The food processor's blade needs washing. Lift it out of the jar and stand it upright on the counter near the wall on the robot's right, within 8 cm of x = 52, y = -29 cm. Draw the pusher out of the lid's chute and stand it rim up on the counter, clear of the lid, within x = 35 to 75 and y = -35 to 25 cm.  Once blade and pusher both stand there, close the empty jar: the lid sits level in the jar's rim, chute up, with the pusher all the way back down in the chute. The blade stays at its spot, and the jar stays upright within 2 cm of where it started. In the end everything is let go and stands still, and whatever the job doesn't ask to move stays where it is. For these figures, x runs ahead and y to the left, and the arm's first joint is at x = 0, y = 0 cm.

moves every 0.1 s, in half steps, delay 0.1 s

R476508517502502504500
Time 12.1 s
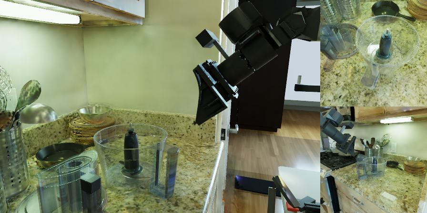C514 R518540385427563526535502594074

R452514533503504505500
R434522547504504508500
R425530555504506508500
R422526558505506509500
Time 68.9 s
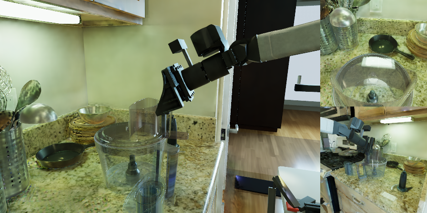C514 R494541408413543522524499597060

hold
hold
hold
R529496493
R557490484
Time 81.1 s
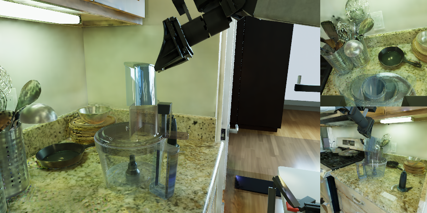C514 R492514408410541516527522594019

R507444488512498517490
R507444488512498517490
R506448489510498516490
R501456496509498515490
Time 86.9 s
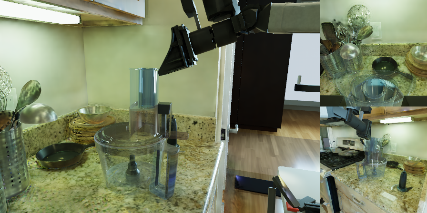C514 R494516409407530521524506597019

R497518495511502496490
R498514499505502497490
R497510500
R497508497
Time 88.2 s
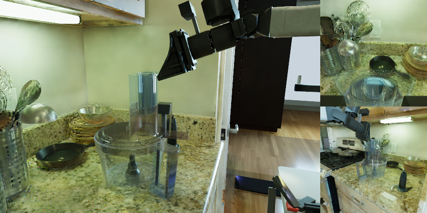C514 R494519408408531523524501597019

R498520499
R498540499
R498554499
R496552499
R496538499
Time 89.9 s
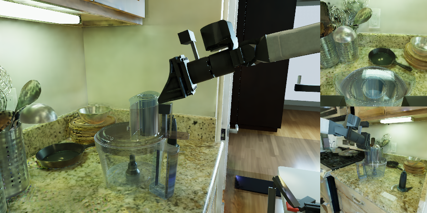C514 R494534408408531524525500597019

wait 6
R498500499500498500540
R498500499500498500540
R498502499500498500538
R503516497497498495516
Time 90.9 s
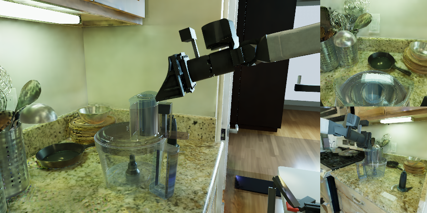C514 R493530409406525525525498597062

R506530492492498488500
R509534492492498488500
R508532491492498488500
R506532492492500488500
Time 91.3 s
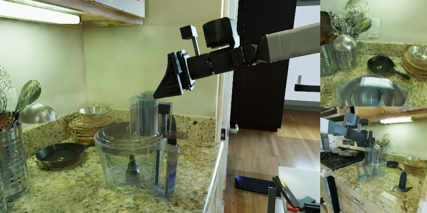C514 R493530409406525524525499597059

R506528492493500489500
R532512490494500488515
R557496484496500489515
R576482479496500489507
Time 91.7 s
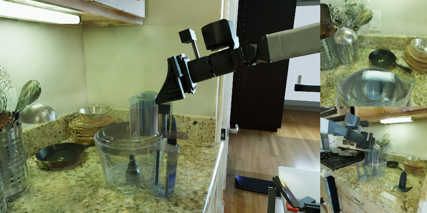C514 R496534407408533523524501597076

R569472481
R561478482499500494500
R549496484498500490500
R545508485496500489500
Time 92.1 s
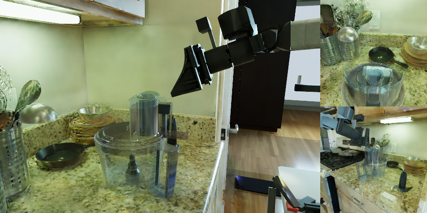C514 R506528405409533523525500597075

R543504488498500490500
R536496491
R530492491
R523492493500500497500
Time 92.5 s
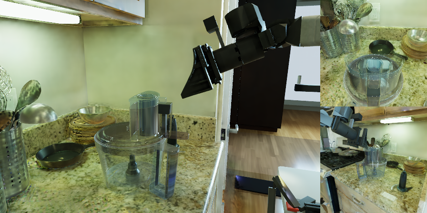C514 R511528403410537523525501597075

R522494495
R522492495
R521488496
R517484495
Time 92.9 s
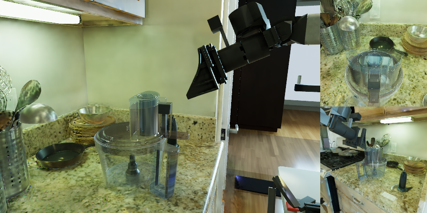C514 R514528402411540523525502597075

R510488498
R506492499
R503494503
R503494503
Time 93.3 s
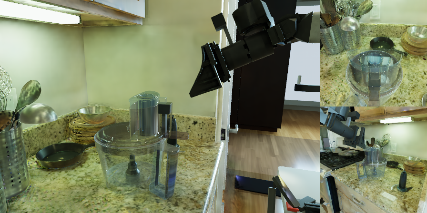C514 R515527402411539523525501597075

R503494503
R502494501
R502494501
R500496500
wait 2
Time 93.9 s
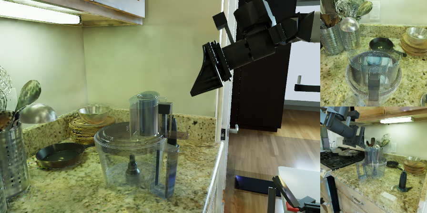C514 R515527402411538523525501597075

hold
hold
hold
hold
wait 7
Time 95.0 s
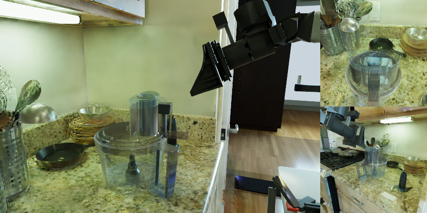C514 R515527402411538523525501597075

done
